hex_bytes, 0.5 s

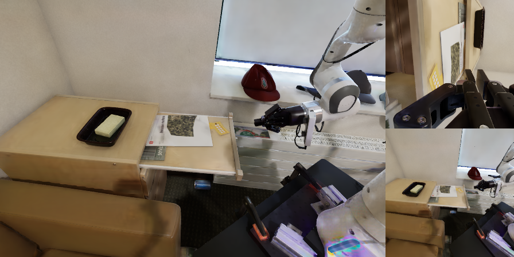R 287 451 585, -95 30 1, -30 -95 5, 12. Camera 525, 4 65 76, 100 -6 0

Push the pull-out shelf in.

8035338F57938127F9DD1
